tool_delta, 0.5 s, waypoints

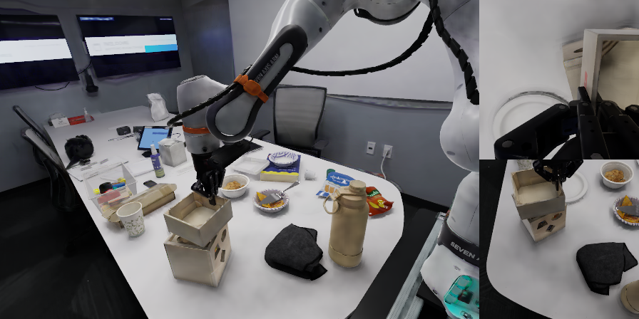R -116 390 574, 0 100 1, -54 1 -84, 6. Camera 603, -4 42 91, 100 10 0

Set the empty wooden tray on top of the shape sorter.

R471501506498501502494
